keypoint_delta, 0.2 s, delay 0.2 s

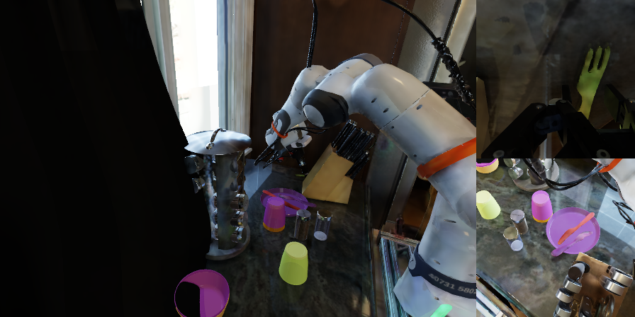R 344 518 1017, 45 89 -3, 7 0 100, 38. Camera 532, 1 40 92, 100 -1 0

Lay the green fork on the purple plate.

R500499499502500538497500463
